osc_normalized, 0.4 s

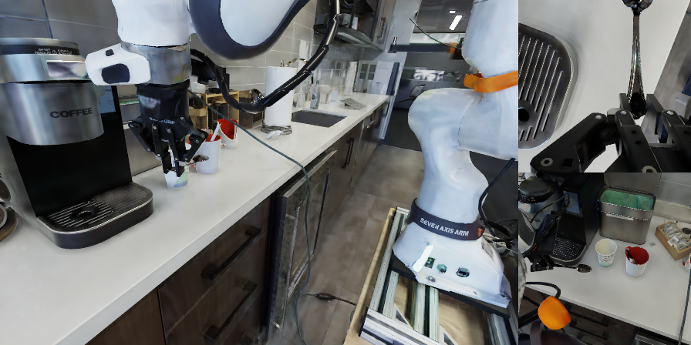R 448 357 152, 19 -18 -97, -92 -37 -11, 21. Camera 80 629 342, 50 -77 -41, -82 -56 6

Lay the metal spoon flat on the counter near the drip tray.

[-0.102, 0.103, -0.260, -0.163, 0.001, 0.085, 0.99]
